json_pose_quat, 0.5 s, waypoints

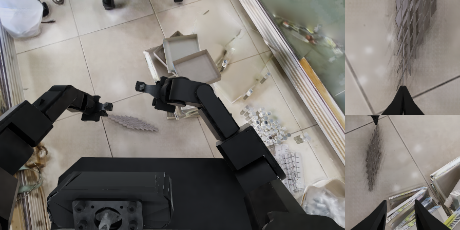R 395 17 234, 24 46 -85, 97 -16 19, 34. L 387 251 43, -3 -38 -92, -100 7 1, 0. Camera 112 -45 934, 30 1 -95, 2 -100 0
{"right": {"position": [0.395, 0.017, 0.234], "rotation": [0.095, -0.719, -0.641, -0.252], "gripper": 0.034}, "left": {"position": [0.387, 0.251, 0.043], "rotation": [0.146, 0.668, -0.718, 0.132], "gripper": 0.000}}

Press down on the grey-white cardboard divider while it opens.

{"right": {"position": [0.393, 0.050, 0.174], "rotation": [0.136, -0.660, -0.719, -0.169]}, "left": {"position": [0.384, 0.303, 0.045], "rotation": [0.133, 0.742, -0.639, 0.153]}}
